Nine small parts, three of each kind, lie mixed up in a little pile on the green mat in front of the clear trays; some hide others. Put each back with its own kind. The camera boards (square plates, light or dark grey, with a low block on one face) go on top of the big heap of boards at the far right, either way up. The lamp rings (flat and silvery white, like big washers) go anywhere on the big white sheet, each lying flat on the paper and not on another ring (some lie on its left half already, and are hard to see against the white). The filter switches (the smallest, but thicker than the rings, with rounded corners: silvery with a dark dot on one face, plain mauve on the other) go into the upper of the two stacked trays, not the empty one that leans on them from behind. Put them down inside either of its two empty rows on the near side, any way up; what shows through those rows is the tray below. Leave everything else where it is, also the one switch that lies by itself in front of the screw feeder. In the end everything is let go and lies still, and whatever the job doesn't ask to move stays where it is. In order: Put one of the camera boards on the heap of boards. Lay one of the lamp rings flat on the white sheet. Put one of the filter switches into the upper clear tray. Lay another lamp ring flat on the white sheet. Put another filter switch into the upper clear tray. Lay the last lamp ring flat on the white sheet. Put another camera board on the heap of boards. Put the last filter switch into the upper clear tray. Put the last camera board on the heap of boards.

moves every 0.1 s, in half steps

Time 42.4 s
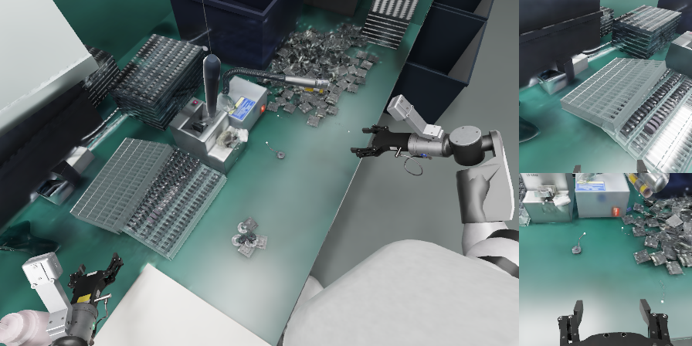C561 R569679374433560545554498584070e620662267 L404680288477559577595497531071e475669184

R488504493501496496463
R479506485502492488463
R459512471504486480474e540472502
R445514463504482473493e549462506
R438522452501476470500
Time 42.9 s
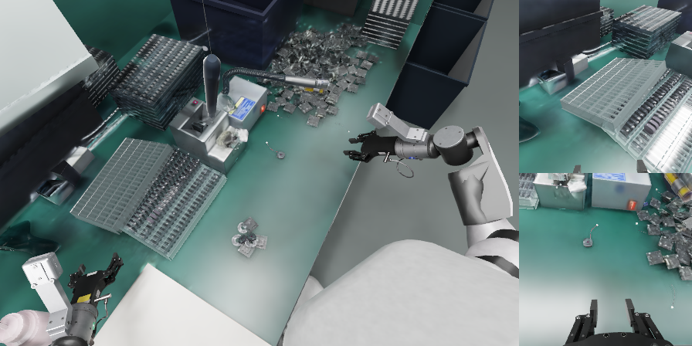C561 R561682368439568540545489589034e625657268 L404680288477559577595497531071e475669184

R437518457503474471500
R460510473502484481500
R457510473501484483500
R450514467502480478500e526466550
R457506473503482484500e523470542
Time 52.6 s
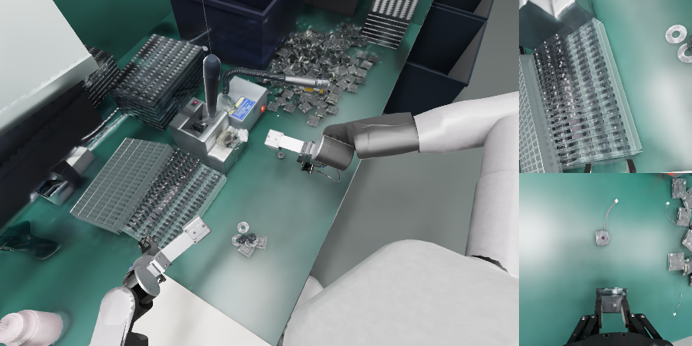C561 R535699370496588547538458583023e609605333 L435689300484583554561551440045e438647184

R556500548512532517490 L536510516483534517500
R555498550513532519490 L533508517483534517500
R555498550513532519490 L537510518483534515500
R553500549513532519490 L536508519486534514500e469470550
R549500548514530521490 L536508519486534514500e468466552
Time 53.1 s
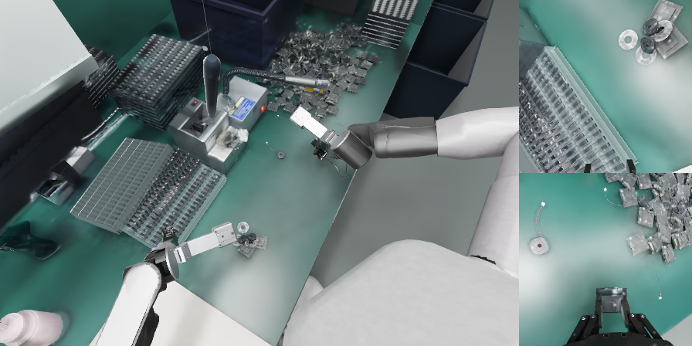C561 R548698384495580559569460560023e619606327 L445693304487589544530546416045e431643197

R546502548512530523490 L529508516485534516500
R543502545512530523490 L532508518484536513500
R540502543512528523490 L536508519484536513500
R538504542512528523490 L536508519486536511500e482466557
R537504540511528524490 L539510519486536511500e480460559
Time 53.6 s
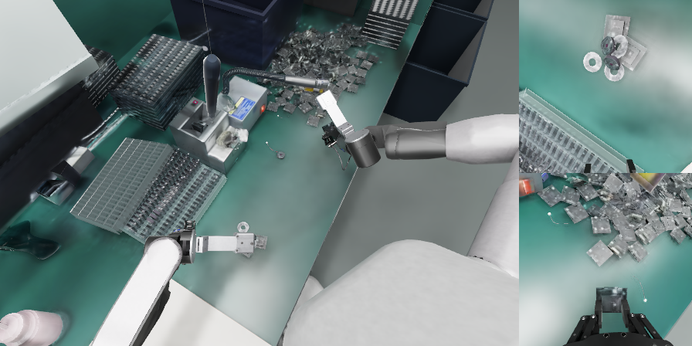C561 R557697396494571570589472535023e624607324 L454696308490593535497535406045e428637209

R533504542513526526490e512514489 L527506517487536513500
R533504545513524526490e509516492 L534508518487536510500
R535510552507516516490 L527508514488530508500
R536510560502508507490 L523506513489526507500e492462545
R533504571503506505490 L518504510491524505500e489454542
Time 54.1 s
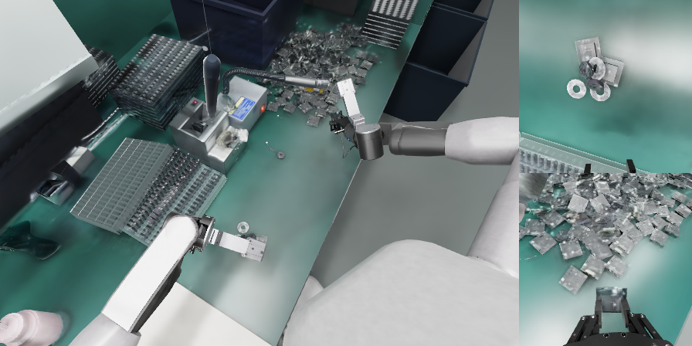C561 R564698409494565576597485520023e624610324 L462698311493596527469523408045e427631221

R522502549502504504490 L505500509495516506500
R514504550502504504490 L508502506496516505500
R509506562502506507490 L513504506492520504500e497468529
R512506574505508507490 L513504506492524504500e496458536
R508506550503504505490 L504498508496516505500
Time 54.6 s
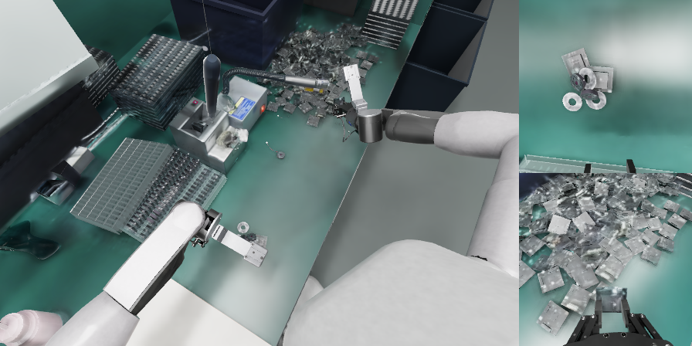C561 R567699424494563578598490515023e619612327 L465698312494597523453517414045e426624228

R501508550503504505490e477524509 L505502504495516503500
R498510563502506507490 L512504504492520504500e503466531
R496514571502506507490 L511504506492522504500e502458538
R499512548502504504490 L502498507495516506500
R498510550503506505490 L515504510493518505500
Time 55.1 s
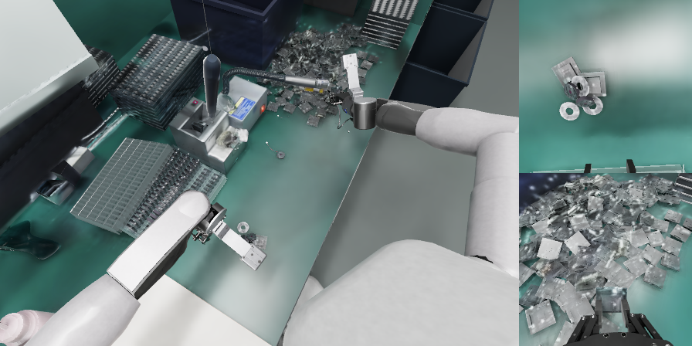C561 R567701438494561579599495511023e610618331 L467699313494598518439511421045e427617235

R496512561504506508490 L534510515490526502500
R495510560504506508490 L536510516492526501500e521464553
R498516550502504504490 L537508518492528501500e524454559
R497522544 L535506521491536505500
R498528540 L542508521489538504500
